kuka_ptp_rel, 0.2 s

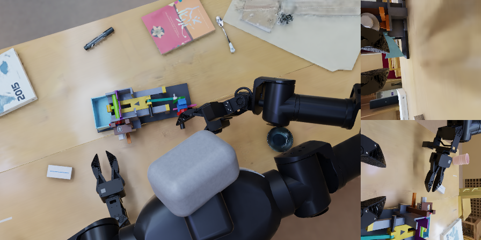R joints -17 -69 50 -137 -31 24 33, 244 -36 159, 0 80 -61, 100 0 0, 55. L joints 20 63 -57 -116 -152 25 -60, 279 241 66, 92 1 -39, 4 99 10, 28. Camera 96 24 1403, 15 -6 -99, -35 -94 0

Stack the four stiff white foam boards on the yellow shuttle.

L: PTP_REL {A1 -1.69, A2 1.87, A3 0.68, A4 -0.91, A5 7.25, A6 -0.51, A7 0.08}
L: GRIP(29.2)
